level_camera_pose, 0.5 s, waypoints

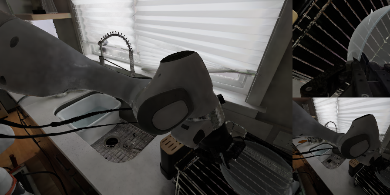R 214 385 255, 45 89 -9, 87 -46 -17, 5. Camera 560, -1 52 85, 100 2 0
R553596314545589491587454483005

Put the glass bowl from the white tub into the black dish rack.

R555602315546588491587453484000
